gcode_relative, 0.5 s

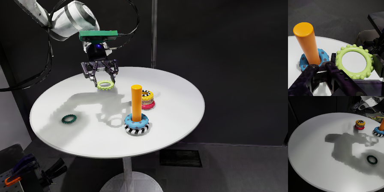R 505 63 198, -28 -75 -59, -95 31 6, 65. Camera 186 -479 482, 61 63 -49, 72 -70 -1

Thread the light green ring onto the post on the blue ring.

G91 G1 X54.2 Y-77.5 Z8.9 A-3.6 B-2.5 C0.2 S45.7
